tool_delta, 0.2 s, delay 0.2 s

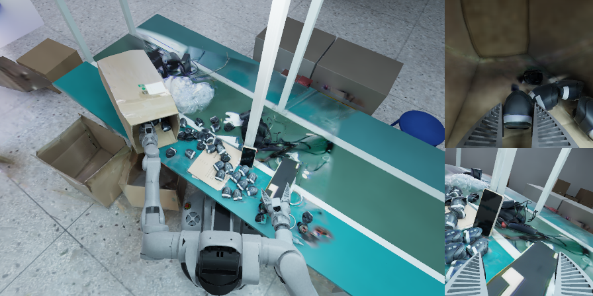R 284 1211 505, 4 37 93, 94 -32 8, 119. L -447 1287 931, -33 41 85, 94 21 27, 49. Camera 1347, 1 85 52, 100 -2 0

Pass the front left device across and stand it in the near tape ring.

R518478508512501509493 L494506454500500500497
